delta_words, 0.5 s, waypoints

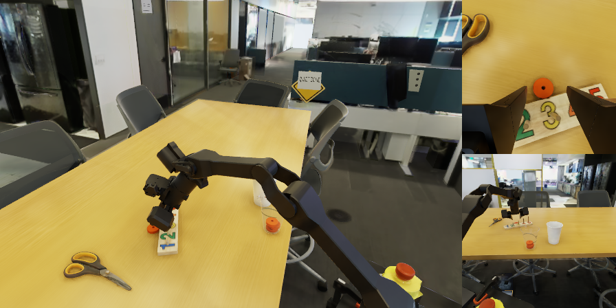R -199 505 645, -59 80 12, 10 -7 99, 53. Camera 559, 1 42 91, 100 -3 0

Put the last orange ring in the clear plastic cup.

R left 12 down 35 away 1 tipaway 0
